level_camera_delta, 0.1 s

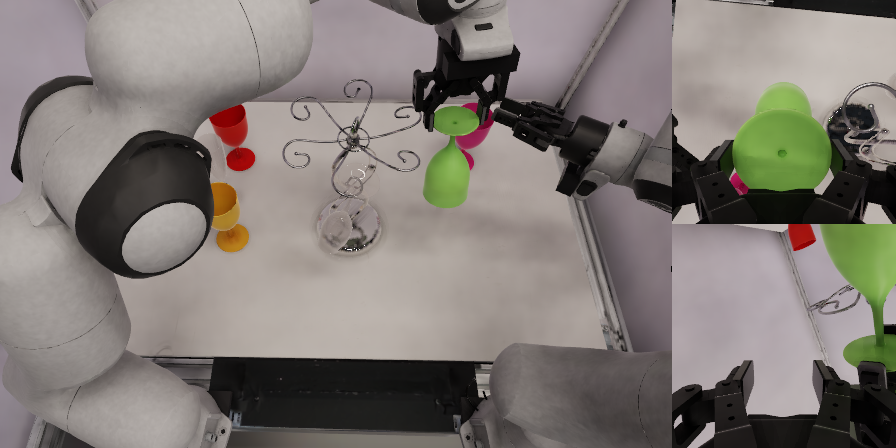R 291 591 563, -85 3 53, -50 -36 -79, 47. L 189 560 514, 9 98 -17, -99 7 -11, 72. Camera 947, 0 87 50, 100 1 0

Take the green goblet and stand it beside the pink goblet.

R502496489518496494501 L521490529502494481460
